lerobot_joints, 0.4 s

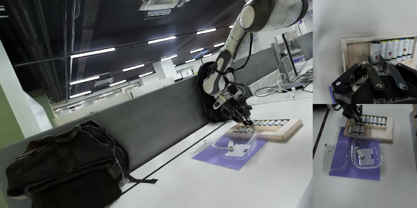R joints -27 65 12 -64 -19 102 -98, 589 -252 29, -44 0 -90, -90 9 44, 22. Camera 70 572 362, 85 -52 -5, -50 -79 -37
{"j1.pos": -26.9, "j2.pos": 64.7, "j3.pos": 11.5, "j4.pos": -64.2, "j5.pos": -18.5, "j6.pos": 102.3, "j7.pos": -97.6, "grip.pos": 26}

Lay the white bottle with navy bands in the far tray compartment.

{"j1.pos": -27.8, "j2.pos": 64.4, "j3.pos": 12.5, "j4.pos": -64.9, "j5.pos": -18.3, "j6.pos": 103.1, "j7.pos": -99.3, "grip.pos": 45}
